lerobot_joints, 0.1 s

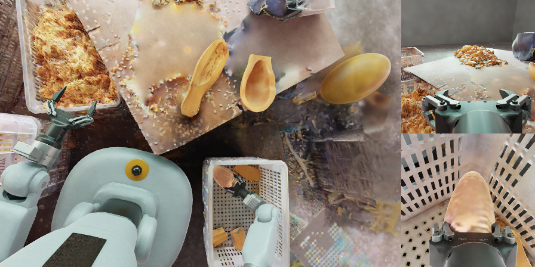R joints 99 -47 -152 51 -11 35 -50, 229 -441 70, 28 51 -81, 93 -36 10, 66. L joints 104 -78 -33 -128 -11 13 4, 423 212 446, 96 -13 -25, -13 -99 1, 102. Camera 344 -112 1162, 7 -12 -99, 26 -96 14
{"right_j1.pos": 99.0, "right_j2.pos": -47.0, "right_j3.pos": -152.4, "right_j4.pos": 50.7, "right_j5.pos": -11.1, "right_j6.pos": 34.8, "right_j7.pos": -50.1, "right_grip.pos": 64, "left_j1.pos": 103.9, "left_j2.pos": -78.4, "left_j3.pos": -33.4, "left_j4.pos": -128.0, "left_j5.pos": -11.1, "left_j6.pos": 13.2, "left_j7.pos": 3.7, "left_grip.pos": 100}

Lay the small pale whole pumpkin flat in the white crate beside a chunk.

{"right_j1.pos": 101.6, "right_j2.pos": -48.0, "right_j3.pos": -153.4, "right_j4.pos": 47.1, "right_j5.pos": -12.5, "right_j6.pos": 36.3, "right_j7.pos": -49.3, "right_grip.pos": 26, "left_j1.pos": 103.9, "left_j2.pos": -78.4, "left_j3.pos": -33.4, "left_j4.pos": -128.0, "left_j5.pos": -11.1, "left_j6.pos": 13.2, "left_j7.pos": 3.7, "left_grip.pos": 100}
